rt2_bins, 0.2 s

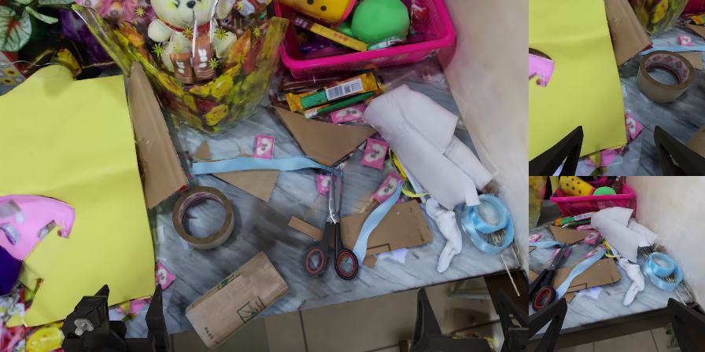R 449 -227 98, 93 0 -36, 0 -100 0, 99. L 453 211 84, 84 2 -54, 2 -100 -1, 69. Camera 420 27 642, 34 1 -94, 1 -100 -1

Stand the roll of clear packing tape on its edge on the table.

0 128 128 128 128 128 128 2 154 100 127 126 169 132 164
